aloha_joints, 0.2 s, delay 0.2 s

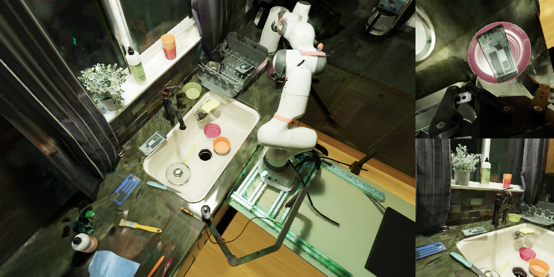R joints -60 40 -7 -71 9 108 -131, -649 -327 135, 7 -3 -100, 47 88 1, 88. Camera 652 64 1182, -41 -32 -85, -62 79 0
[-1.039, 0.699, -0.121, -1.243, 0.150, 1.882, -2.282, 0.99]

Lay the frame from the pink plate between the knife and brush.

[-1.066, 0.687, -0.085, -1.353, 0.084, 2.008, -2.584, 1.00]
